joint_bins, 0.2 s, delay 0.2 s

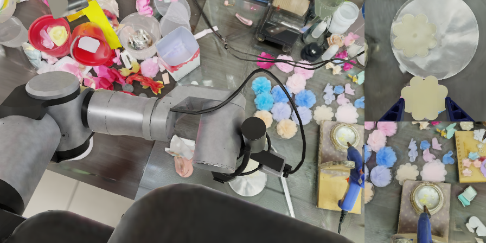R joints 3 -61 -19 -140 -62 84 -72, 343 -321 233, 56 14 -82, 27 -96 2, 103. L joints -52 20 -61 -103 49 86 101, 252 -64 66, -2 -27 -96, -100 6 0, 36. Camera 141 21 869, 20 7 -98, 32 -95 0

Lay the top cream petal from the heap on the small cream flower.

128 128 128 128 128 128 128 255 128 126 127 132 126 126 129 72
